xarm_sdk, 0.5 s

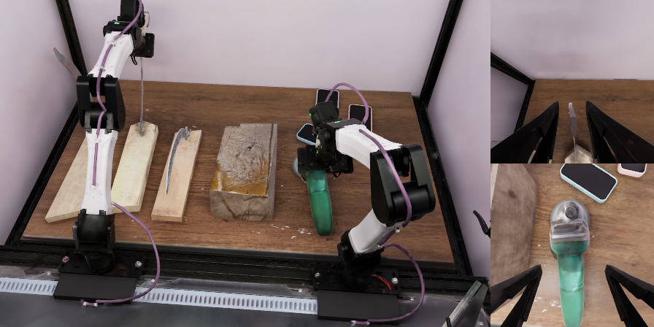R 277 -223 110, 46 4 -89, 9 -100 0, 87. L 636 323 223, 75 8 -66, 5 -100 -6, 36. Camera -668 -92 1045, 71 5 -70, 8 -100 0
right.set_servo_cartesian([276.8, -223.1, 110.3, 179.9, -27.4, 5.1])
right.set_gripper_position(840)
left.set_servo_cartesian([636.3, 323.4, 222.7, -174.4, -48.6, -1.0])
left.set_gripper_position(347)

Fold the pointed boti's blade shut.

right.set_servo_cartesian([276.7, -223.0, 110.2, 179.9, -27.5, 5.1])
right.set_gripper_position(845)
left.set_servo_cartesian([639.1, 323.7, 212.2, -174.6, -47.2, -0.4])
left.set_gripper_position(0)
